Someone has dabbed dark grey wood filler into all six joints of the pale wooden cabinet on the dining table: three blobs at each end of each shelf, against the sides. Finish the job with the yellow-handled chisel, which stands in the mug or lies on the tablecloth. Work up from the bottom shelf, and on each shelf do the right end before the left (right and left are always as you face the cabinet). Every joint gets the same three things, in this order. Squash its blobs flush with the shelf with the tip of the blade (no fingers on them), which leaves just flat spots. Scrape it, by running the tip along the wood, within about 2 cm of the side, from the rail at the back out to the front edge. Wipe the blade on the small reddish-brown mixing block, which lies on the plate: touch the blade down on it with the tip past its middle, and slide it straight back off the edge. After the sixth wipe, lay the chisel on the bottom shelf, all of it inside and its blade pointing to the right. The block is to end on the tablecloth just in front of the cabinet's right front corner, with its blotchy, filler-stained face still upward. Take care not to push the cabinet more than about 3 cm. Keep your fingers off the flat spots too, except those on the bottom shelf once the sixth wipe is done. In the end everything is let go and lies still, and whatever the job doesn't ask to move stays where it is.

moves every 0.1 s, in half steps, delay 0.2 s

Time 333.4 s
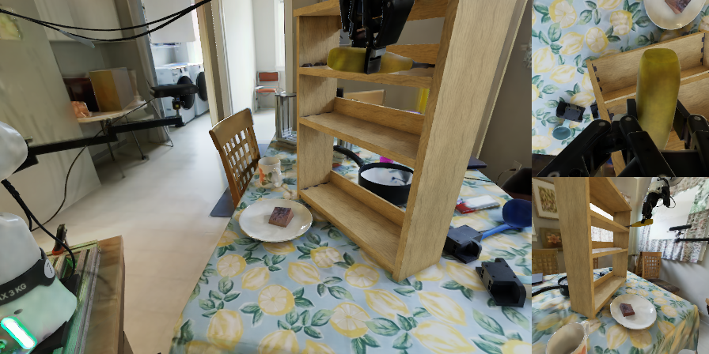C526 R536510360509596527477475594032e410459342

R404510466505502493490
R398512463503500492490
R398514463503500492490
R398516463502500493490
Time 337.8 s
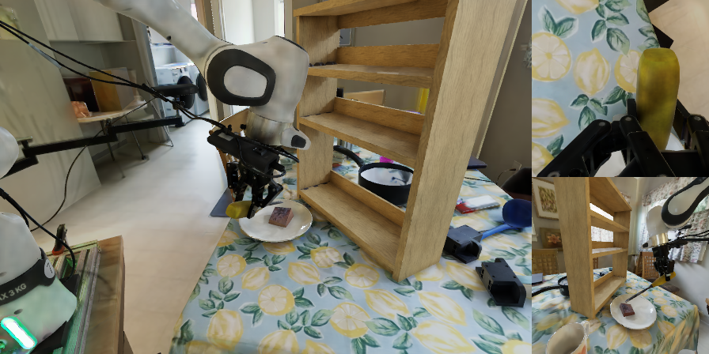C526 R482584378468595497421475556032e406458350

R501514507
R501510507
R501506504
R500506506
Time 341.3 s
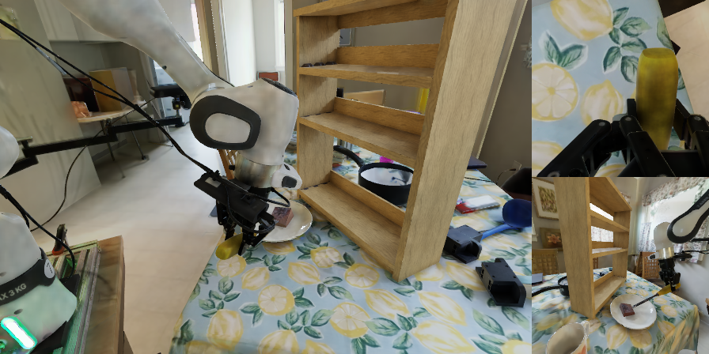C526 R476600365468595498420474554032e408458348

R481408458487498504490
R480380467478498509490
R482358484473500512490
R490346498470504511490
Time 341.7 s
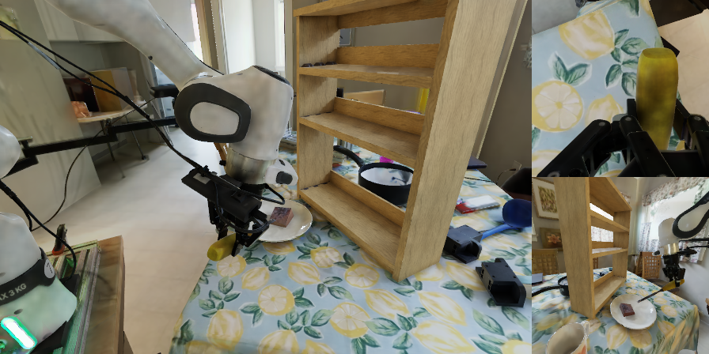C526 R474593359469595498420475554032e401456345

R488344522477512508490
R486346540486520502490
R481352553492526497490
R476354566499530496490
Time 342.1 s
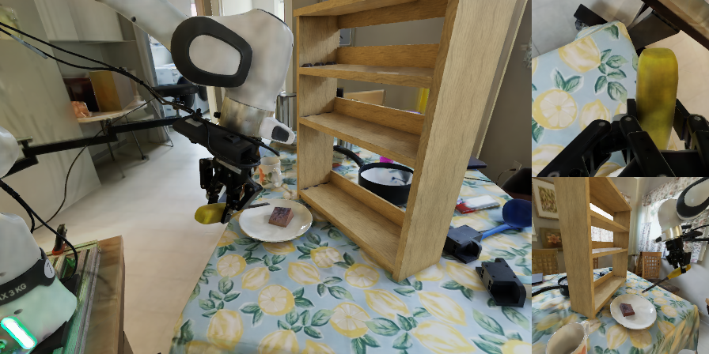C526 R471572361465593490422476558032e391453344

R473356574503532494490
R473356580505534493490
R474358581505534493490
R475360582505534493490
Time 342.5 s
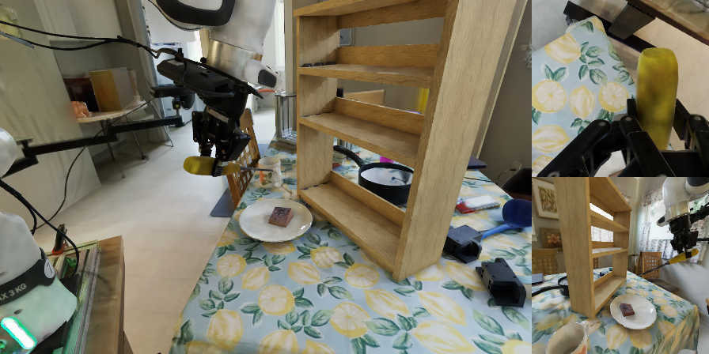C526 R468551371468595497429478567032e380452342

R478362585505534493490
R482364587506534495490
R485366590504534496490
R488368590504534496490
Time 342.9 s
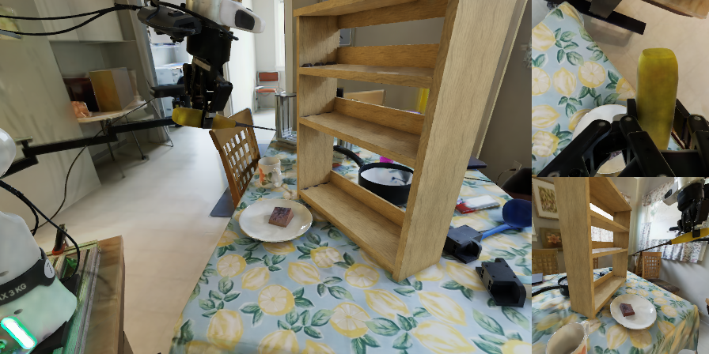C526 R465531384474596508439477576032e371453340

R490370593504532496490
R495372595504532496490
R510388600503530497490
R525404602501528499490
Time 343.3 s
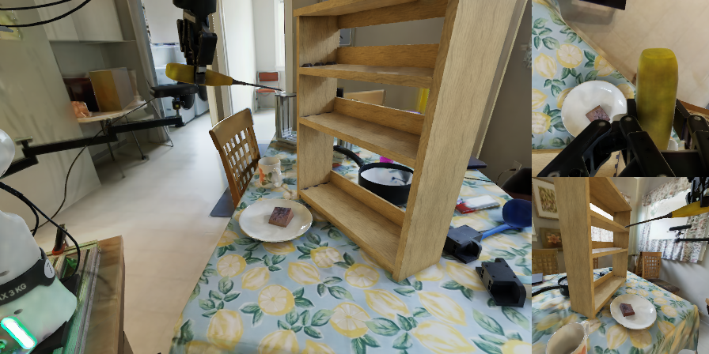C526 R463512398481597517450475583032e366453339

R547440595500520503490
R566472589497514506490
R568494571497510508490
R572508564497508508490
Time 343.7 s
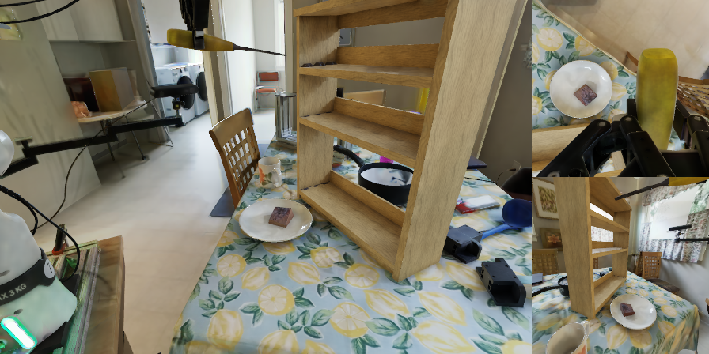C526 R463498411488597523458474587032e368453341

R570512558495506507490
R563508554496504504490
R556506549496504504490
R547502536494504503490
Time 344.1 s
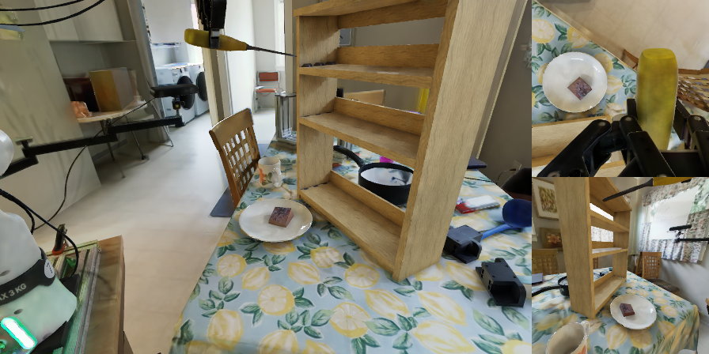C526 R470499419486596523460473587032e377452344

R541502530496506501490
R539502524494506500490
R537502523494506500490
R537504523493506501490
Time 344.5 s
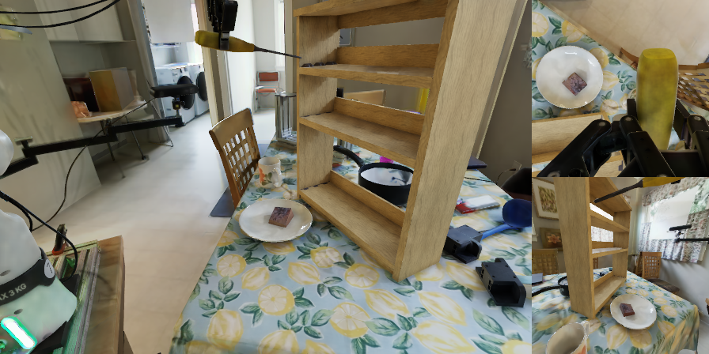C526 R474499423485596524460472587032e383453347

R537506523493504501490
R540508523493504501490
R536508519493504501490
R532506514493506501490
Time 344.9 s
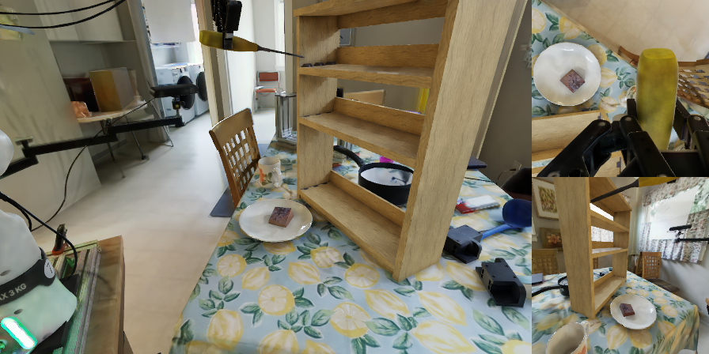C526 R476499425485596524460472587032e385453348

R528504510493506498490
R524502508493506498490
R522502507493504498490
R521502505493504498490
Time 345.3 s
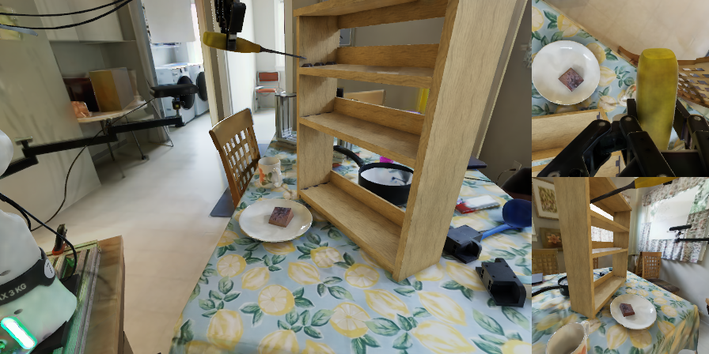C526 R478500427484596524460471587032e387453349

R520504506494504500490
R515504505
R510502502
R503500497
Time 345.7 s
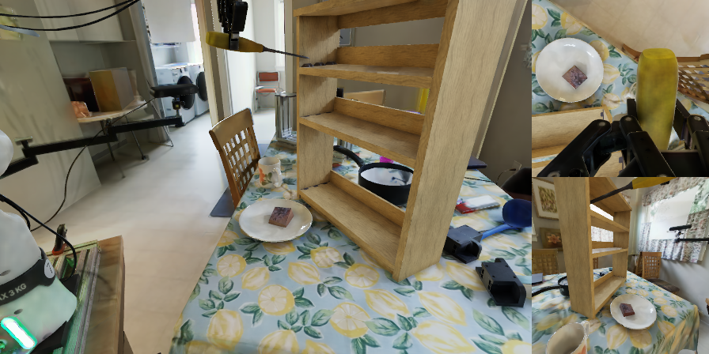C526 R479500427486596522461474588032e389453349

R499498496
R495496494
R492496494
R490498495
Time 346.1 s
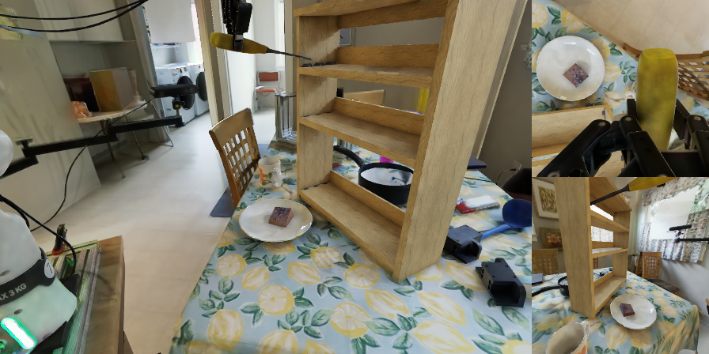C526 R481501428486596522462474589032e391454350

R490500495
R493500495
R493500495
R496500496
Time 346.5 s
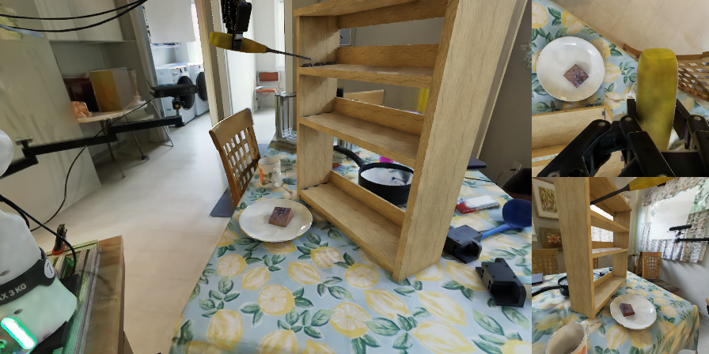C526 R481500428485596522462474589032e391454350

R496500496
R497500497
hold
hold
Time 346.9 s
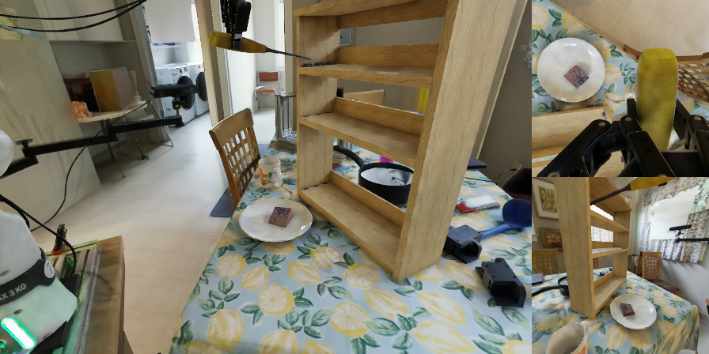C526 R481500428485597522462474589032e391454350

R497504500
R497504500
hold
hold
hold
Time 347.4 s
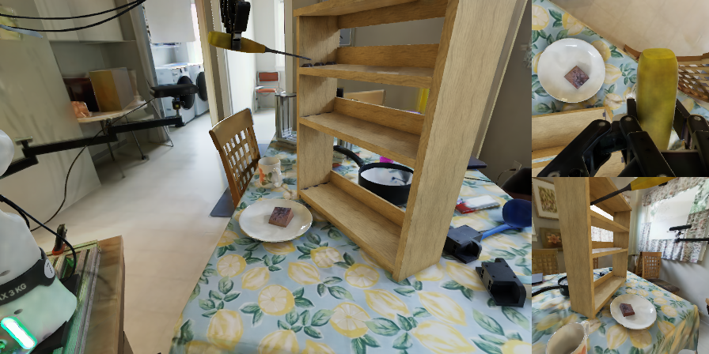C526 R480500427485597521462474589032e390454350

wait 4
R498504515
R495508529
R496518525
R501524518
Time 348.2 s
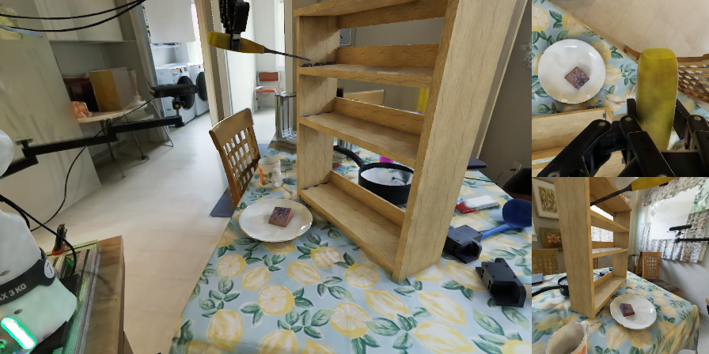C526 R480500427485597521462475589032e390454350

R504534510
R507542505
R504532504
R503520503
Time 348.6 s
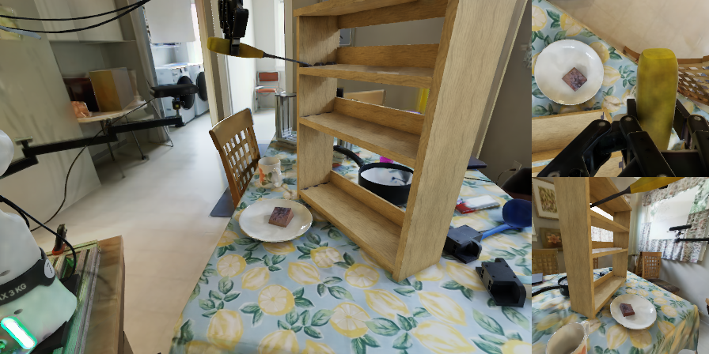C526 R479504429485597521461475589032e390454350

R500508503
R497502503
hold
R497500503
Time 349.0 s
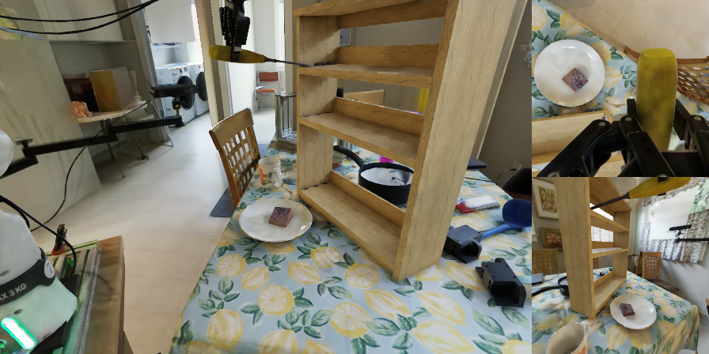C526 R479507429485597521462475589032e390454350

R508480509
R516462515
R544466527
R569476537
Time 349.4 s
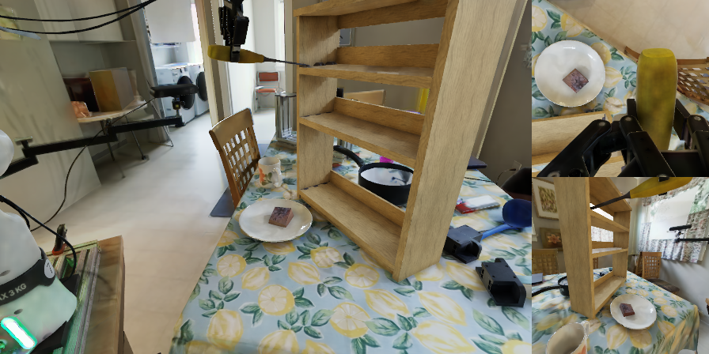C526 R479506429485597521461475589032e389454350

R578492540
R564514531497500506490
R542528522495502507490
R519534512494502505490
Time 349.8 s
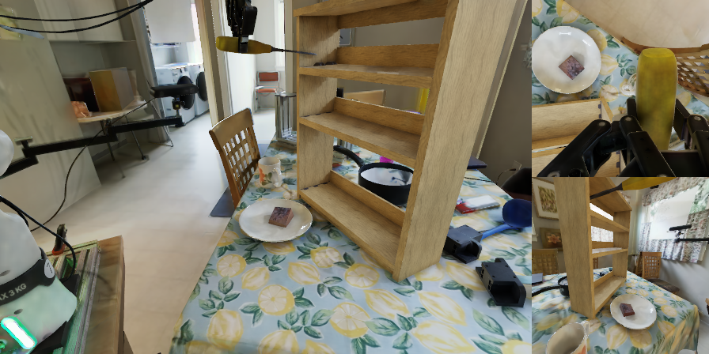C526 R484502431488596523461474588032e393454351

R505532506
R501520504
R501514504
R501510504
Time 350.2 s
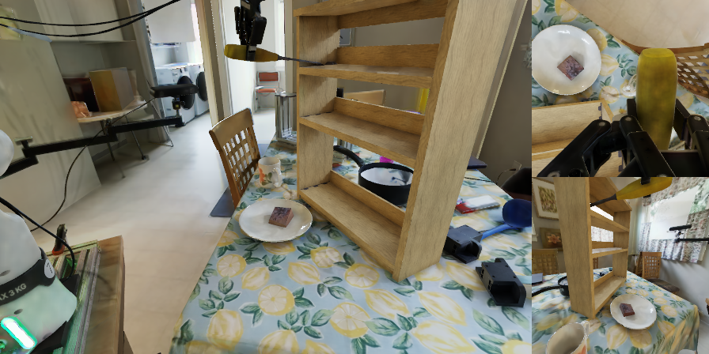C526 R488507433484596523461473588032e398456353

R503508503
R503506503
R500504503
R510484507
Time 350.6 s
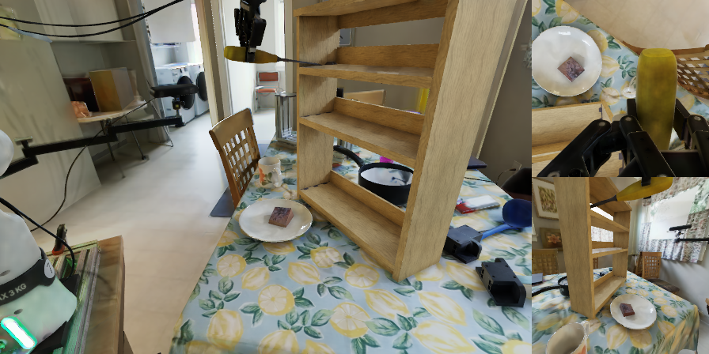C526 R488507433484596522461473588032e398456353

R519466512
R547468522
R572478531
R581492535
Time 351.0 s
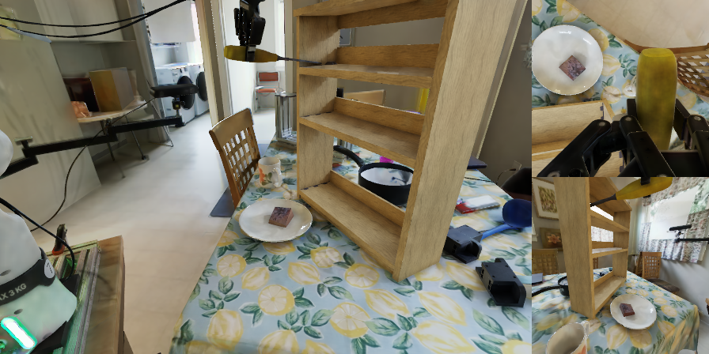C526 R488506434486597522462475589032e399456354

R563512527500498506490
R540522517498498507490
R517528506500498506490
R503526500
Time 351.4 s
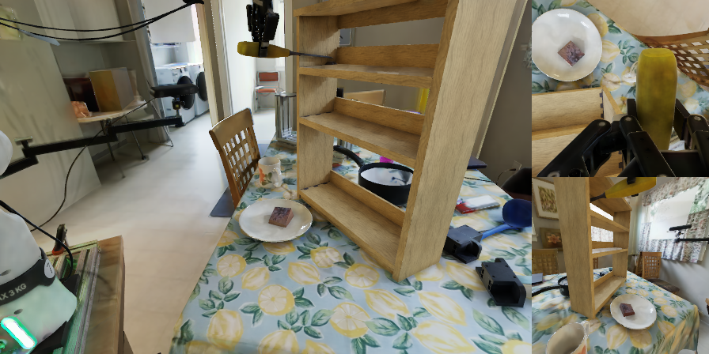C526 R496506438487597522462475589032e406459357

R499516499
R497510497
R499504496
R499500496
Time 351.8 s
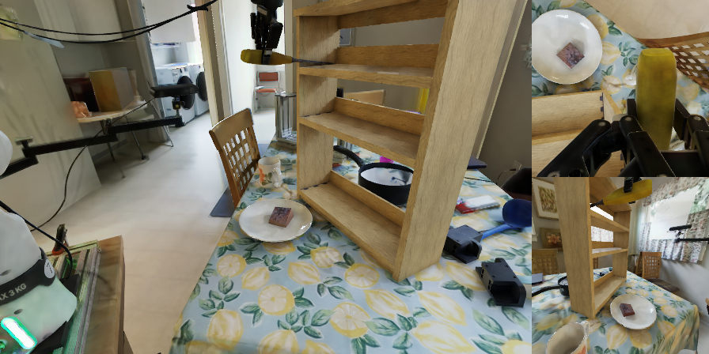C526 R497510438485597522462474589032e408460358

R497498494
R497498494
R518498505
R542496519
R539498519
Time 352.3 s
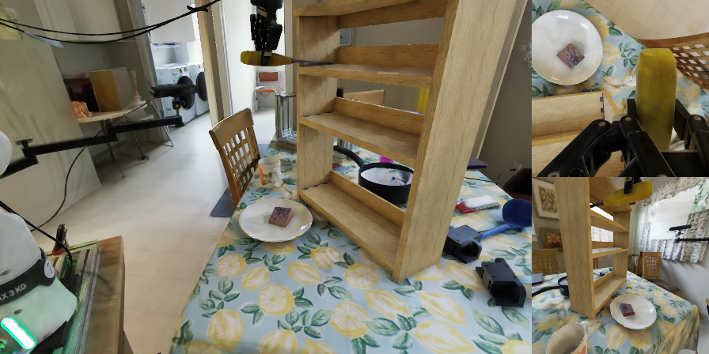C526 R497510438485597521462475589032e408460358

R533500518
R521502514
R514500509
R501498504
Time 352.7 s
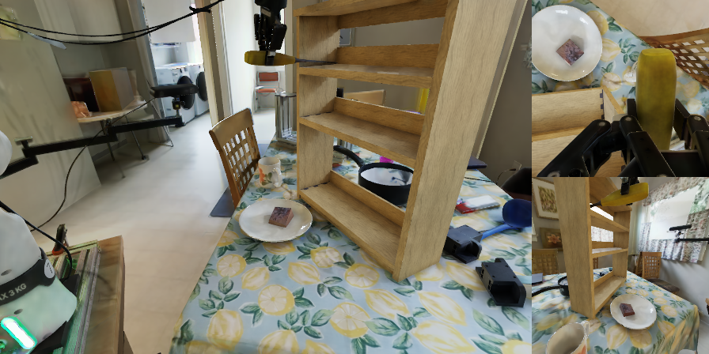C526 R500510439485596522462474589032e410461358

R492498500
R471498492
R451500482
R432502473
R419504468
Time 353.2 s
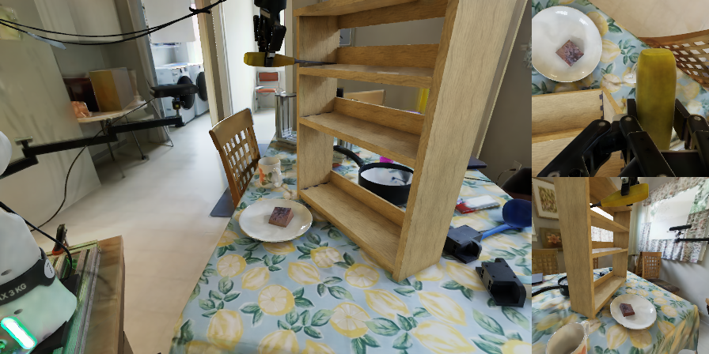C526 R499511439485596522462474589032e410461359

R411506465
R408508462
R408508462
R407508463
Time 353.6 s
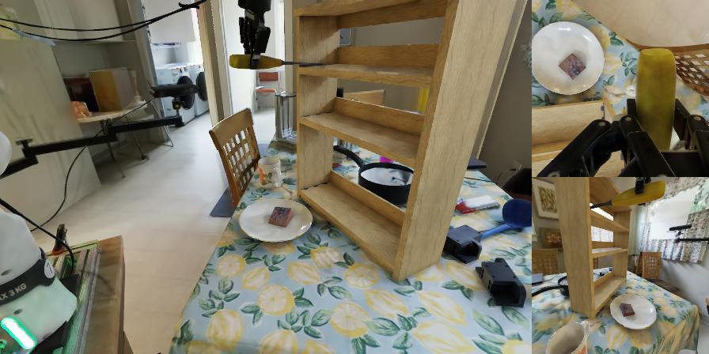C526 R488512435485597520462475589032e399456354

R407508463
R405506462
R403504462
R401502460
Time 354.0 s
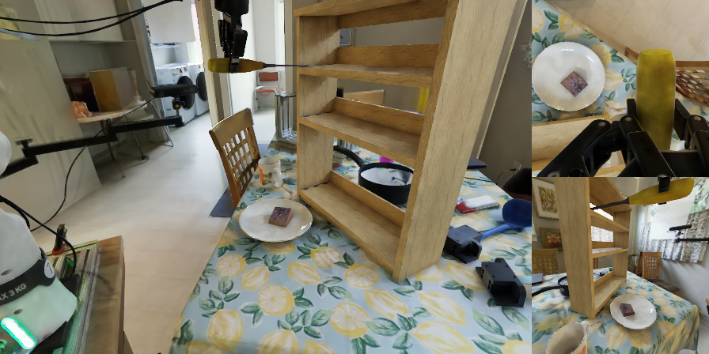C526 R476513429485597520462475589032e386453349

R427500474
R439514466501496501490
R448528458500492503490
R456534459500490506490
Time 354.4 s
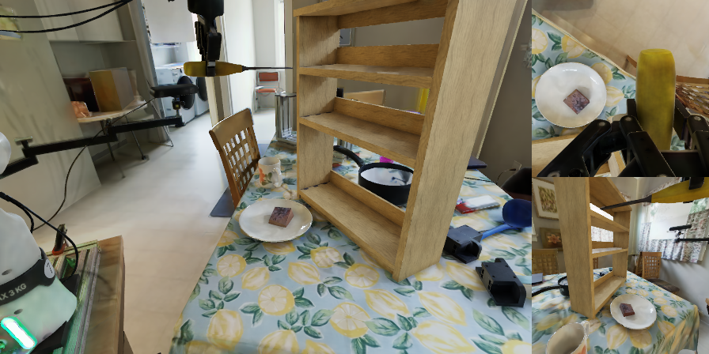C526 R463514423485597520462476589032e374452344

R475548452498486507490
R494556449497482508490
R507564445495480510490
R512550457494482508490
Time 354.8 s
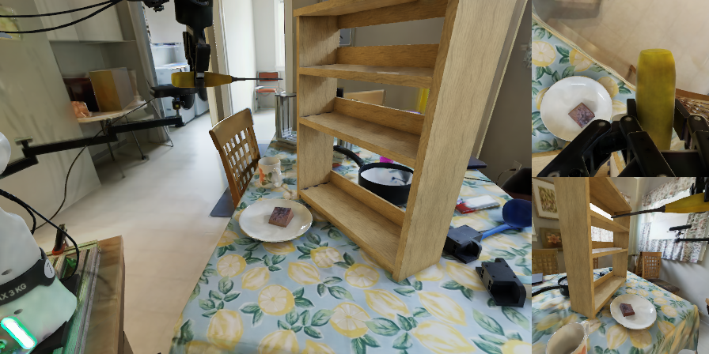C526 R458518417483597518459477588032e368453341

R520552457493482507490
R527556456491480508490
R533564450490478509490
R531552460491482508490
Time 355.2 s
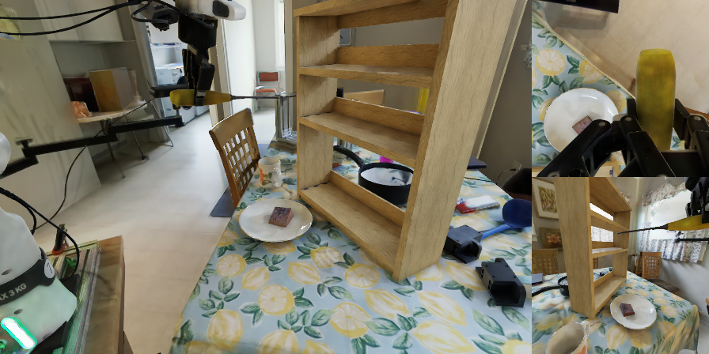C526 R458527409477596514452476585032e369453340

R536556459493482510490
R537558458491480508490
R540566452490478509490
R536552462493482507490
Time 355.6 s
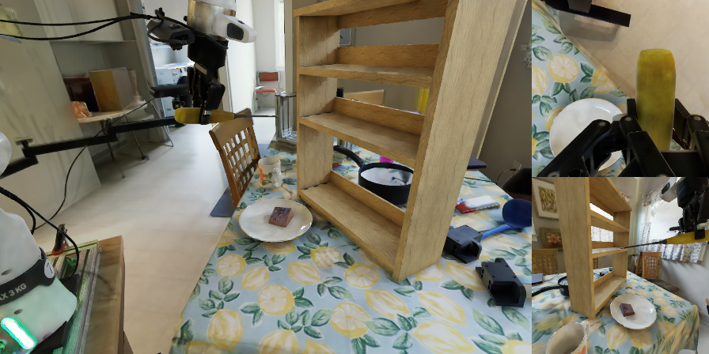C526 R460536402472596508446477581032e374452342

R540556463491482508490
R543560461491480508490
R546566455490476509490
R541554465494482508490
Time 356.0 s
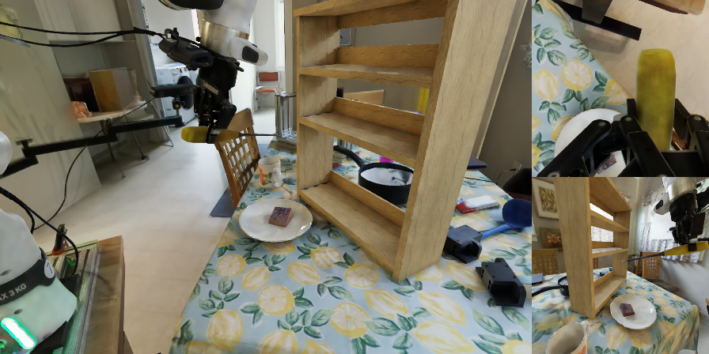C526 R464546394467595501439478576032e381452344

R544556465493482510490
R548560464491480508490
R554566458490476509490
R549552468491482508490
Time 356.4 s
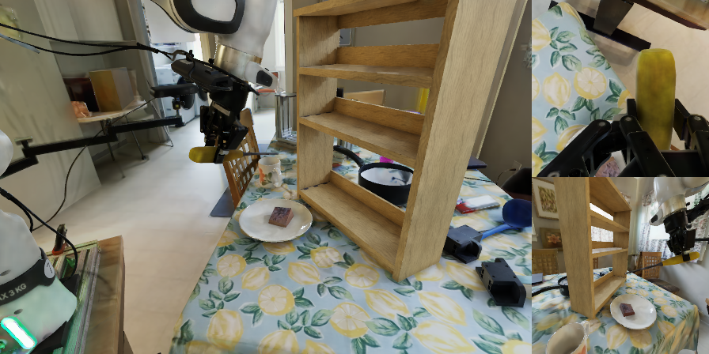C526 R467556387464593494433478571032e388453346

R552556471493482510490
R556560470493480510490
R561568466491478511490
R553554475493482510490
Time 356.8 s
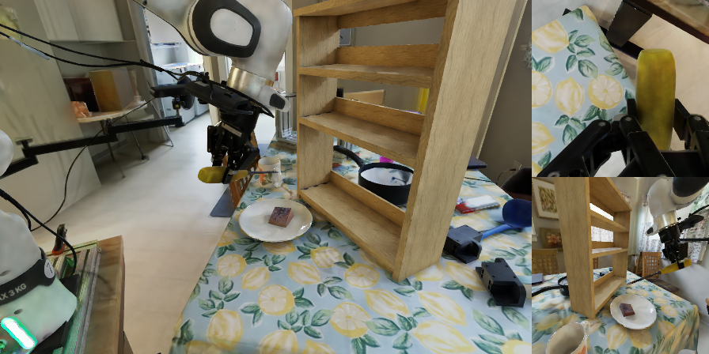C526 R471565381461591487427478565032e396455349

R550556487494486508490
R548554496495488507490
R544550500496490504490
R542546502496492504490
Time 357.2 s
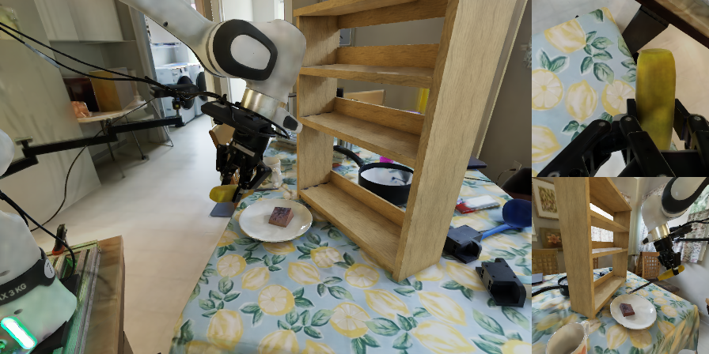C526 R476574377459589481423477560032e405457351

R538538503497492503490
R534532507497494503490
R529524508
R528520510
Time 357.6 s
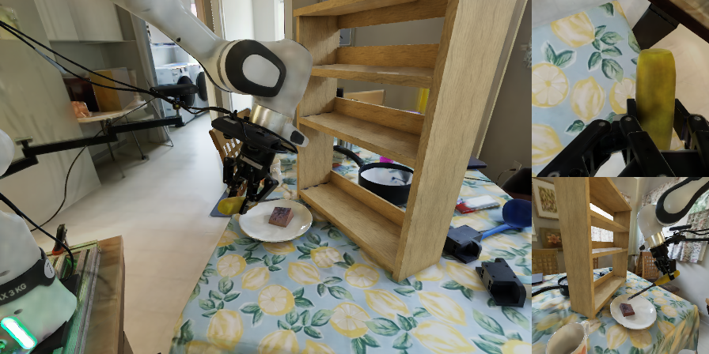C526 R478581376458588478422477558032e410460353

R526518511
R525518512
R524520511
R524516511
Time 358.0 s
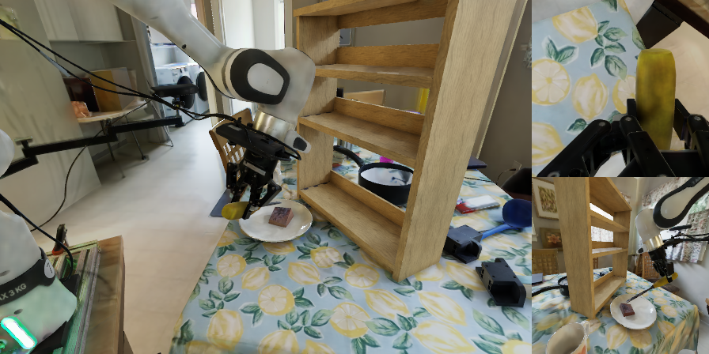C526 R480585377458588478421477557032e413461354

R522512509
R521506508
R521502508
R518500508
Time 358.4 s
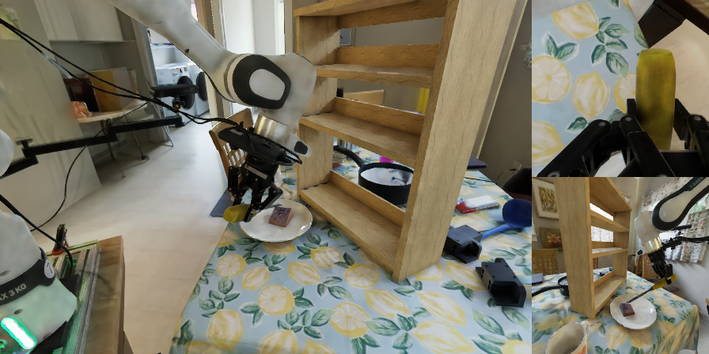C526 R480587377458588478421477557032e415462355

R518500508
R515502508
R510502505
hold
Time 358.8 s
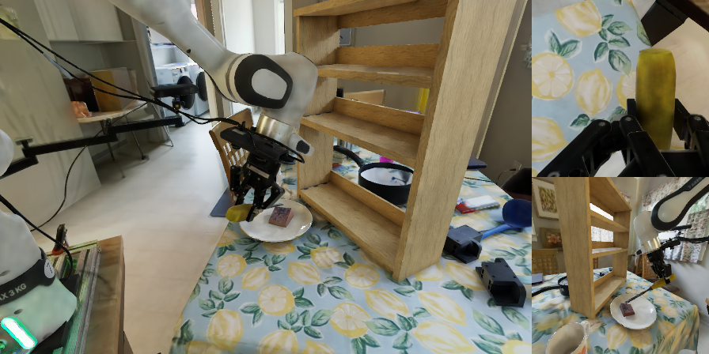C526 R482587378459588477421477557032e416463355

hold
R493496498
R493494498
R494494497
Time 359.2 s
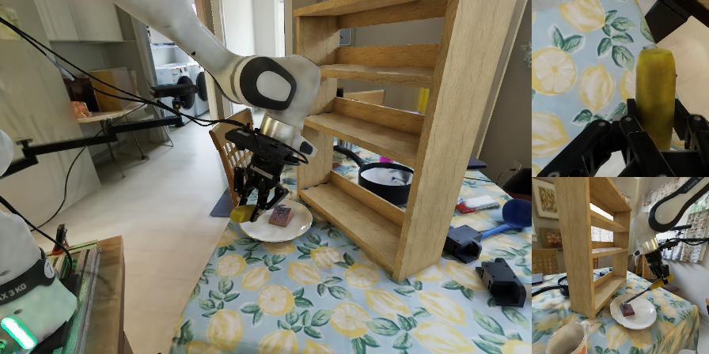C526 R483588378459588477420477556032e417464356

R497496497
R497496497
R499496499
R499496499
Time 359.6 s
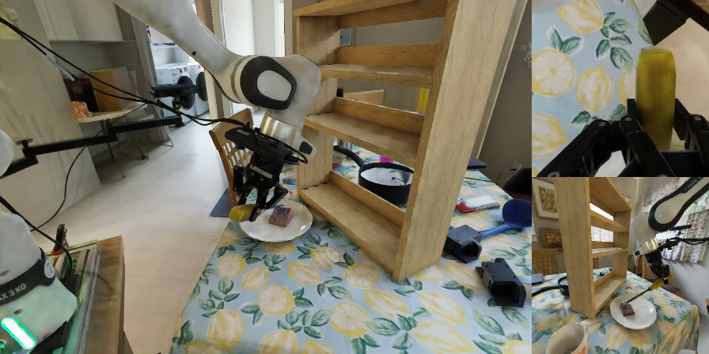C526 R483587378458588476421477556032e417464356

R499496499
R500506497
R501516499
R493536495
R486558491
R486556491
R492548494
R499532496
R503522497
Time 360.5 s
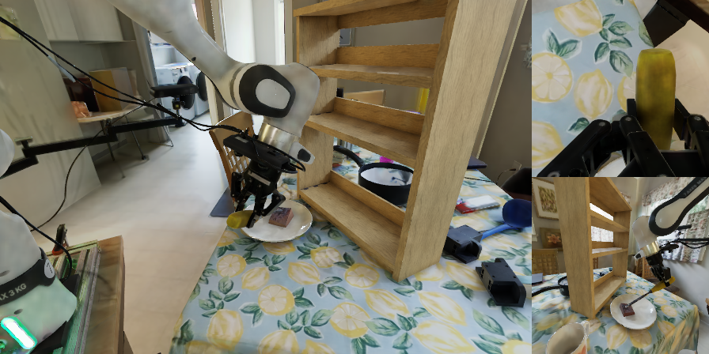C526 R481591377457587476421476556032e418464356

R500522492
R498522486
R491528473
R486530464
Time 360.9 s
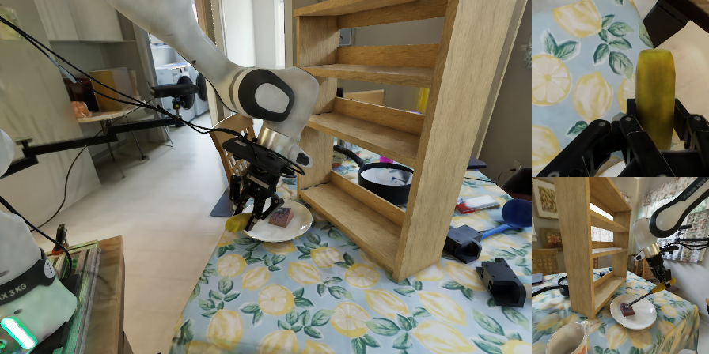C526 R480592376456587476421476557032e419465356

R481532455
R478532450
R475524444503498494490
R471518442503498494490
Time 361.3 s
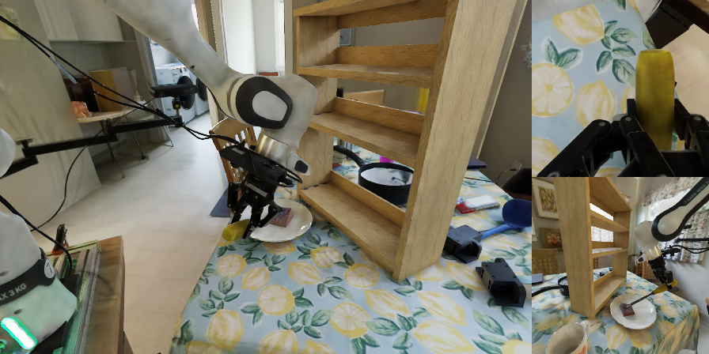C526 R478595372456586476422476557032e419464355

R470506444504496496490
R470496446506496495490
R472470449505496493490
R472450452505498493490
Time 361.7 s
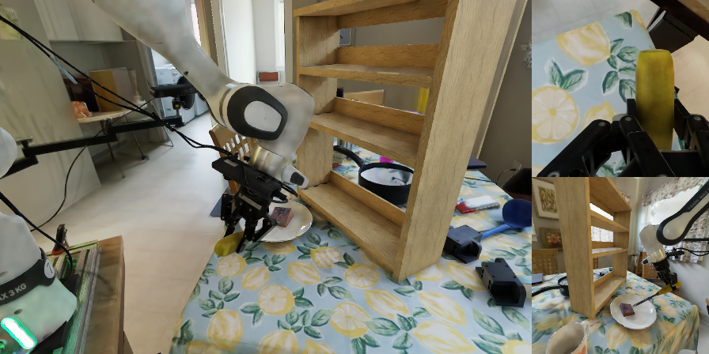C526 R476598365455586475422476558032e418463353

R474430456505498493490
R472420461504498496490
R470420465504496496490
R470426468504496496490
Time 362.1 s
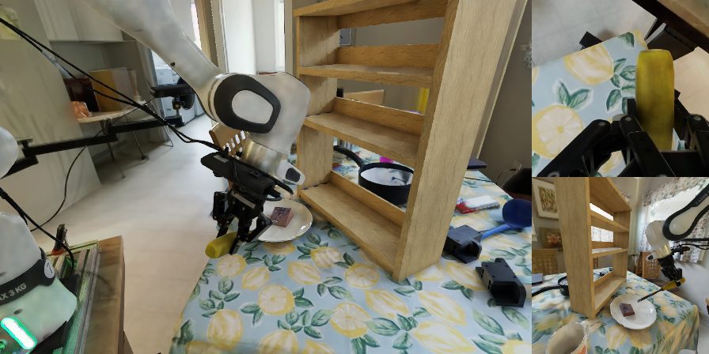C526 R473593359456587475422477558032e412460350

R474452478
R478476485
R483496491
R486506494
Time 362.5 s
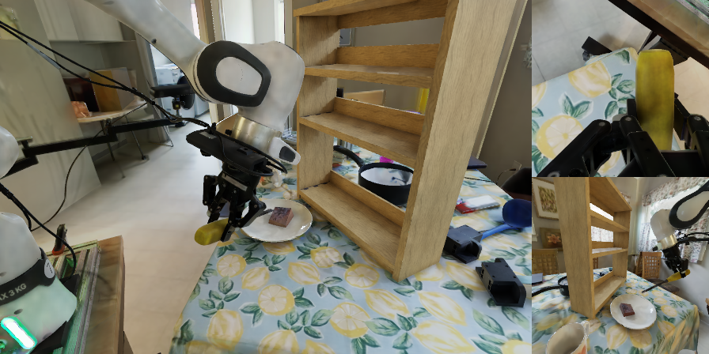C526 R471580354458587476421478557032e402456347

R492506497
R500504500
R504502504
R507500505
